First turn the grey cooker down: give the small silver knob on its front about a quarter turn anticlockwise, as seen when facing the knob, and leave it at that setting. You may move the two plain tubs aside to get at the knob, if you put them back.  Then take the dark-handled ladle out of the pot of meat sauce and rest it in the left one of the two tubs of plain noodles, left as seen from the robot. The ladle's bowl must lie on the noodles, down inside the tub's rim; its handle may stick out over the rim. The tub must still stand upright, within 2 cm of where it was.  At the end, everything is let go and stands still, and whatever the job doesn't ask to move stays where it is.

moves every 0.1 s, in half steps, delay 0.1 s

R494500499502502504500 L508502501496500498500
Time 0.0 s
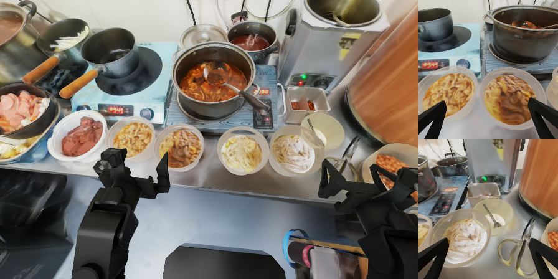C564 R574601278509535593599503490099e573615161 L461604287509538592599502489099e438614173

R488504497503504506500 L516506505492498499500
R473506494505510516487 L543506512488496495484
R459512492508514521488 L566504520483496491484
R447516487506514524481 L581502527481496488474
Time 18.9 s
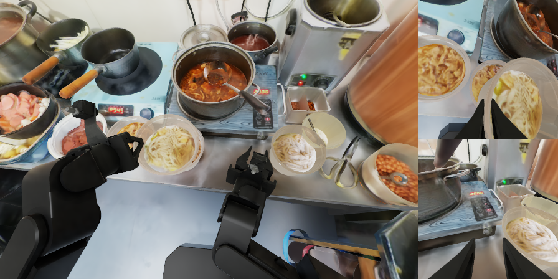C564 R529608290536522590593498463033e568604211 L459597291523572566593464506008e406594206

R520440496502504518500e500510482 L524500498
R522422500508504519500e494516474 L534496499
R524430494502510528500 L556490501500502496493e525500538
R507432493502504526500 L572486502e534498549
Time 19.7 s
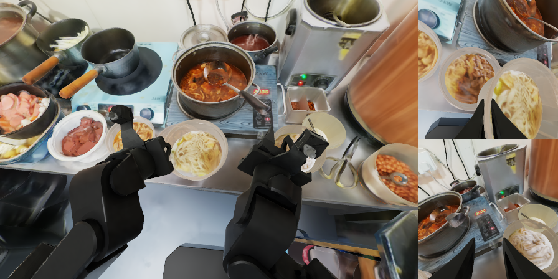C564 R534584289533530589587526459033e564606208 L479599287524574563592463509008e417595216

R508474503501504514500 L554496503
R507478507505504516504 L553500505e531490537
R507484511506504522500 L557506505e540490541
R509478515506504524500e480498504 L575502505
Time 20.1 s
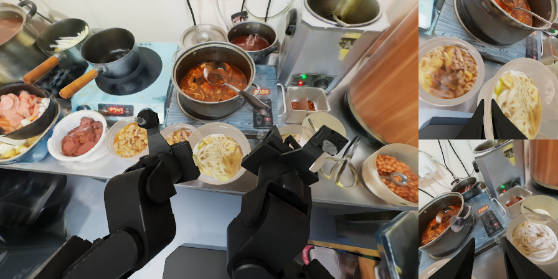C564 R534584289530536588582537457036e561606208 L490600286524574563592463509008e425597221

R507476511505504514500e478500500 L556502503
R505486510504504518500 L545522508
R507492515504504524500 L536542517
R513490513504506522500 L539552511
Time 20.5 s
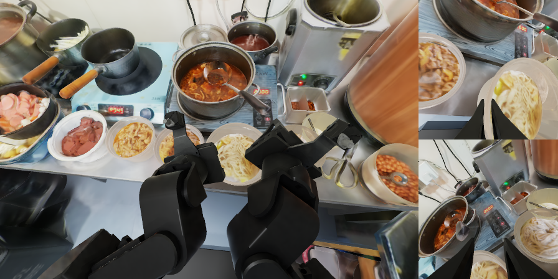C564 R535582291527538588575549456036e558606208 L500601288525571566592462506008e433598223

R509482513504506522500e472500500 L533568505492498499493
R507484515504506526500e468500499 L518574517
R507490513504506526500 L504580520494494503493
R509490507503504512500e499496508 L501554510494496503493e516516478
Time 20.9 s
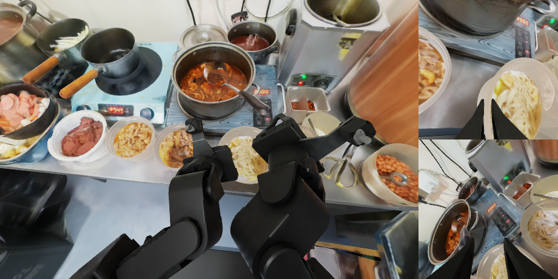C564 R536581293523541588564562454036e554606208 L505614289525572565592462506008e439602219

R506492503e518492519 L500524504e511508489
R507492509503502512500 L503522514
R509486513505502508500e507494513 L503518516e512506495
R515486511505506514500 L503536510494496501493
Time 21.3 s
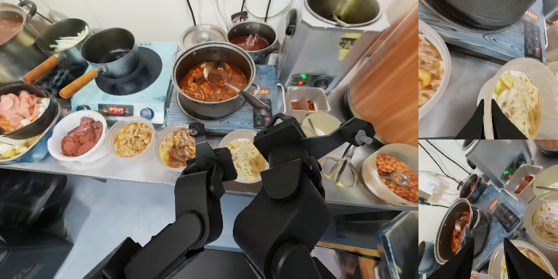C564 R536582293521543588559566453036e554606208 L506618291525572564592462507008e440604217

R507484511505502510500e503494512 L503526508e509506493
R508486505502504504500e514490519 L502520504e508504495
R507486509503502506500 L503522506
R507486511504500504500e509494511 L503520508e507506493
